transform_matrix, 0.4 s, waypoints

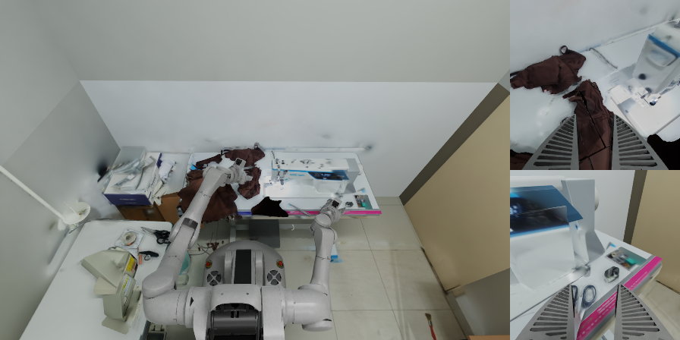R 577 -537 81, 64 -56 -53, -66 -75 0, 69. L 744 -14 141, 58 -34 -74, -50 -86 0, 53. Camera -129 -41 1233, 64 -2 -77, -1 -100 1
right matrix: 0.395 -0.658 0.641 0.577 -0.349 -0.753 -0.558 -0.537 0.850 -0.004 -0.527 0.081; gripper: 0.069
left matrix: 0.637 -0.504 0.584 0.744 -0.373 -0.864 -0.338 -0.014 0.675 -0.003 -0.738 0.141; gripper: 0.053

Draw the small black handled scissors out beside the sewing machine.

right matrix: 0.393 -0.662 0.638 0.577 -0.346 -0.749 -0.565 -0.538 0.852 0.001 -0.523 0.082; gripper: 0.070
left matrix: 0.643 -0.501 0.580 0.744 -0.372 -0.866 -0.335 -0.012 0.670 -0.001 -0.743 0.139; gripper: 0.055
